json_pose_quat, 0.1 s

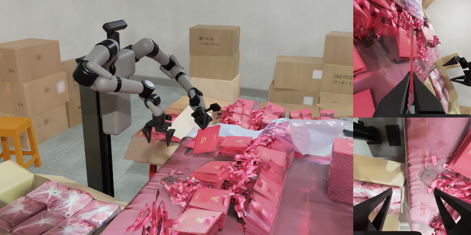R 300 -187 160, -1 -2 -100, 100 -2 -1, 89. L 433 66 151, 41 -84 -37, -47 -54 70, 7. Camera 945 -1637 856, -34 88 -34, 93 36 0
{"right": {"position": [0.300, -0.187, 0.160], "rotation": [0.004, 0.713, 0.701, -0.010], "gripper": 0.089}, "left": {"position": [0.433, 0.066, 0.151], "rotation": [0.468, 0.820, -0.111, 0.311], "gripper": 0.007}}

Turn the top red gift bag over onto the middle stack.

{"left": {"position": [0.452, 0.042, 0.146], "rotation": [0.512, 0.804, -0.099, 0.285], "gripper": 0.000}}
